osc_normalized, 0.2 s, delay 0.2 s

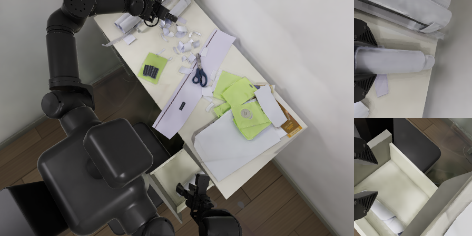R 127 -233 -37, -9 38 -92, 70 -64 -33, 49. L 613 528 29, 56 14 -82, 24 -97 0, 48. Camera 175 -107 997, 12 16 -98, 80 -60 0

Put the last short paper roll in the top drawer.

[0.178, 0.046, 0.292, 0.099, -0.024, 0.322, 0.05, 0.016, 0.002, 0.023, -0.003, -0.001, 0.004, 0.51]
